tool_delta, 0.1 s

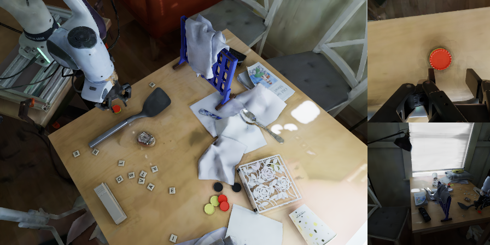R -249 781 459, 2 100 0, 86 -2 51, 48. Camera 820, 0 89 45, 100 0 0

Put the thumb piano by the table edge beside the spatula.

R436508469502501473511
